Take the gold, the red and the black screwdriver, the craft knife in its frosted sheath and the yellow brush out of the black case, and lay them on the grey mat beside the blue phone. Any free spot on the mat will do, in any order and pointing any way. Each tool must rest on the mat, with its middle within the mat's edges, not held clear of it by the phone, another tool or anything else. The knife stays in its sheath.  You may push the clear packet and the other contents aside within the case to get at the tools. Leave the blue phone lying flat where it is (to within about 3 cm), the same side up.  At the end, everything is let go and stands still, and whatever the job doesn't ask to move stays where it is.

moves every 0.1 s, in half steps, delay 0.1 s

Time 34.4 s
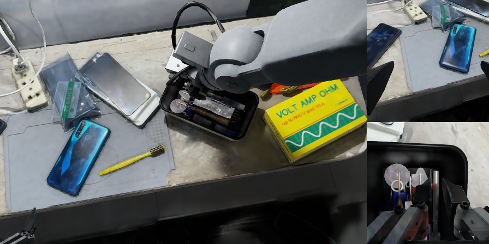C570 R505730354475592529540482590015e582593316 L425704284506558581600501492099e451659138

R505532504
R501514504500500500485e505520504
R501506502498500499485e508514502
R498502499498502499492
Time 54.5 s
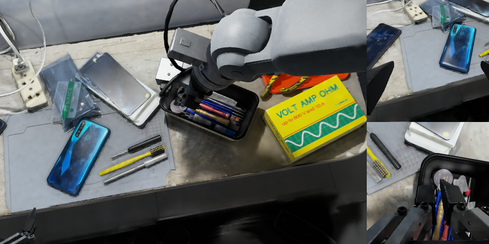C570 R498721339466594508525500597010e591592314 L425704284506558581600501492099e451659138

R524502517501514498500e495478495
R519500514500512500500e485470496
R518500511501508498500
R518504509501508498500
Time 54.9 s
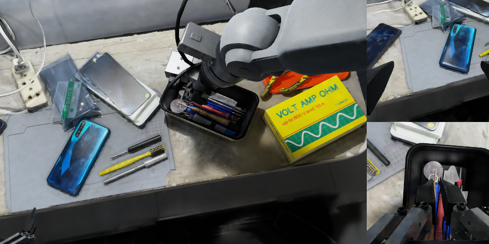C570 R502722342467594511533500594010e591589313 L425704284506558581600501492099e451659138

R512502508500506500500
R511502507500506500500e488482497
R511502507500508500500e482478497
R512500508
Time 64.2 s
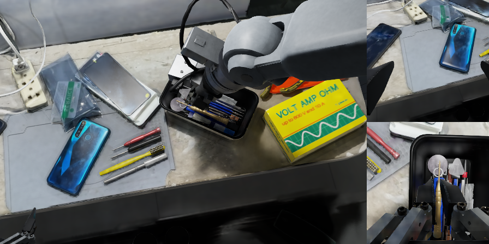C570 R504722340468594513539501592010e591588313 L425704284506558581600501492099e451659138

R508500502
hold
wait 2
R495522505500502500500
R489544509
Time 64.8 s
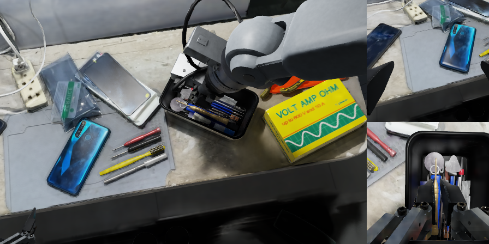C570 R505723341468594514539500592010e589587313 L425704284506558581600501492099e451659138

R489556509500504500500
R491552512
R493540509
R496528507
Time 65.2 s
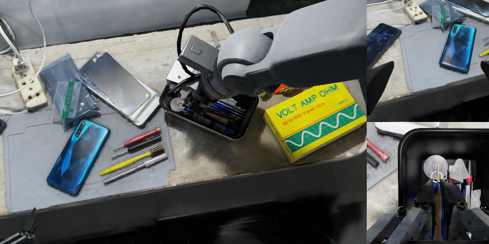C570 R502732342468594514541500591010e586594315 L425704284506558581600501492099e451659138

R498514508501500498489
R499506504501500498489
R503504503501500498495
R503504503
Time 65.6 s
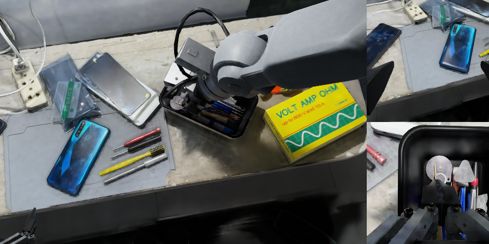C570 R501734342468594514541500591002e584596316 L425704284506558581600501492099e451659138

R503504503
R503504503
R503482503
R503460503
R501430504
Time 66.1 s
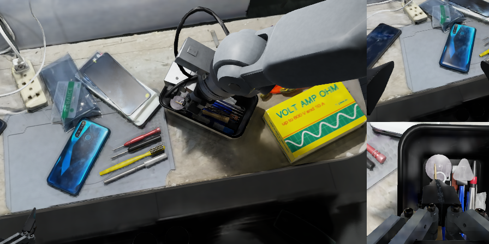C570 R502732342470594514541500591002e584594316 L425704284506558581600501492099e451659138

R496412501
R496440501
R494478498
R499500496
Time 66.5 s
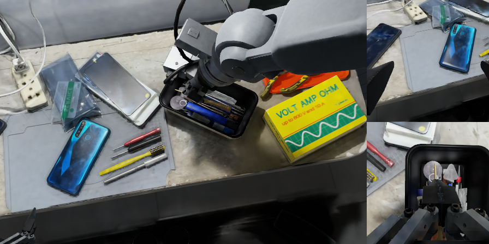C570 R502720343469594515541499591002e587586313 L425704284506558581600501492099e451659138

hold
hold
R484500475499486502499
R468500456499470502499
R458500441498466499499
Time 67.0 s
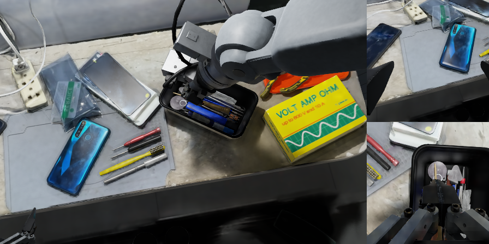C570 R500720340468594512535500594002e586586313 L425704284506558581600501492099e451659138

R458498443500470500499
R463498453502476501499
R462498450500476500499
R457496445500472500499
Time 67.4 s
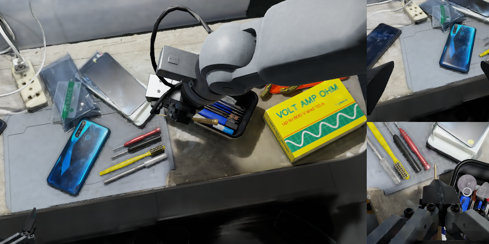C570 R493721330467594505515500599002e580585314 L425704284506558581600501492099e451659138

R459496452500474500499
R461496452500476500499
R456496449501474502499e476512504
R459496453501476502499e484516506
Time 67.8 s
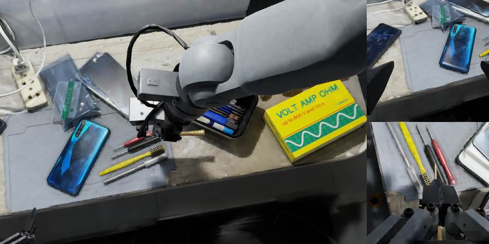C570 R485721319466594499497500600002e573585314 L425704284506558581600501492099e451659138

R461500446498476499499
R456500442500472500499
R459500452501476502499
R464514457499476502499e477534508
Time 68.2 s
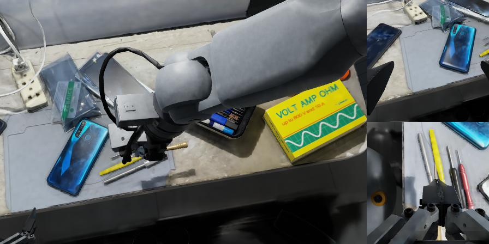C570 R477721308467594493479500598002e567587314 L425704284506558581600501492099e451659138

R463530455500472500499e472550511
R465528459500478500499
R477532477500486500499
R487538494499490502499e495550509
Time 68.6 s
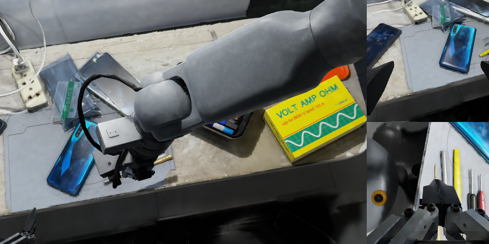C570 R471726300469594487463500593002e562594316 L425704284506558581600501492099e451659138

R494542498500494500499e505558512
R495532496500496500499
R492518498
R496516501e507530504
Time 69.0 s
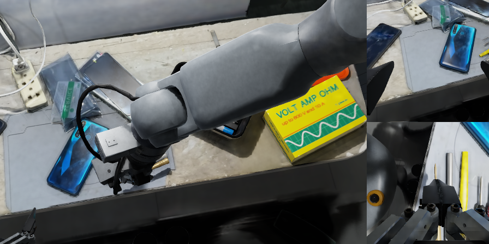C570 R470733298469594486458500591002e561602317 L425704284506558581600501492099e451659138

R499518504e513534506
R498514501
R495512503
R496512505
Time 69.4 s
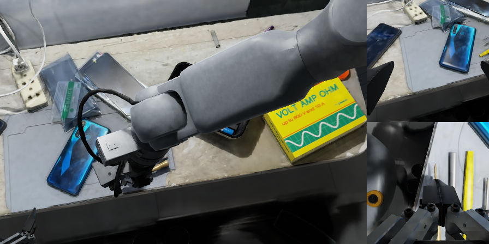C570 R470736298469594486458500591002e562607318 L425704284506558581600501492099e451659138

R497512503e508524502
R499510504e512522503
R498504501498500501514
R497500503499500502509
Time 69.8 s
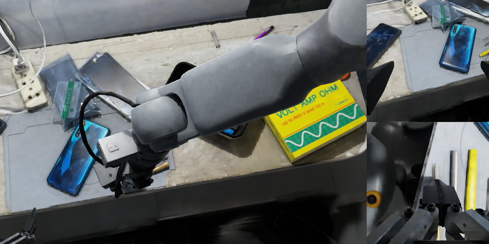C570 R470738298469594485458500591002e563610318 L425704284506558581600501492099e451659138

R496500505500502500507
hold
hold
hold
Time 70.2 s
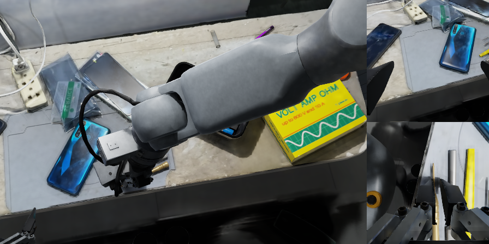C570 R470738299469594485458501591010e563610318 L425704284506558581600501492099e451659138

hold
R500470500
R504440501
R520412503501498502540
R538404504502498501540
